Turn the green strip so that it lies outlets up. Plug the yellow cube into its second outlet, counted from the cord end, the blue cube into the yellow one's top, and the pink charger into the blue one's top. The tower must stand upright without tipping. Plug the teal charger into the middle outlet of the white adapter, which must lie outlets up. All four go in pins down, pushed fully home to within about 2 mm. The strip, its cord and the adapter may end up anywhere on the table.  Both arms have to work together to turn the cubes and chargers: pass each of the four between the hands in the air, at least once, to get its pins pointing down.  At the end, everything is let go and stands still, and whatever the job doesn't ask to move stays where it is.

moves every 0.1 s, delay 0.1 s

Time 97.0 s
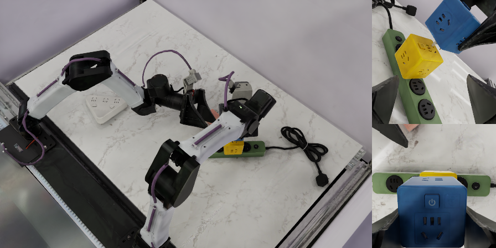C556 R535758422493577564600502508060 L520766433591486461461436433085

R503499498498503500490
R503501498498502500490
R502503498
R502504498
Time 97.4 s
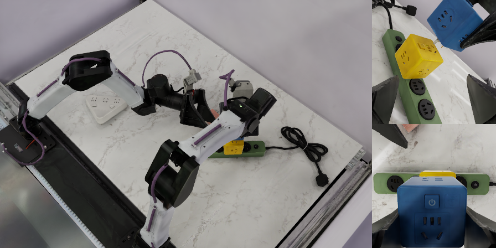C556 R536756422494577563600503507060 L520766433591486461461436433085

R501503499
hold
hold
hold
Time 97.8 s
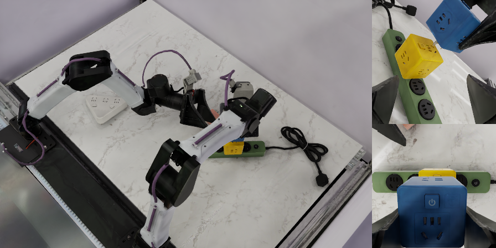C556 R536757421494578562600503506060 L520766433591486461461436433085

hold
R501499501
R502499501
R503500500501501499490
R503502499
R503503498
R504504497500502499490
R504505497
R504506497
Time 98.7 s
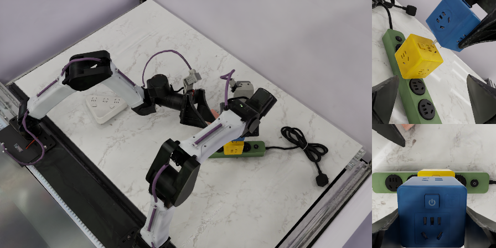C556 R536757421494578562600502506060 L520766433591486461461436433085

R504508497
R503509497
R503510497
R502510498
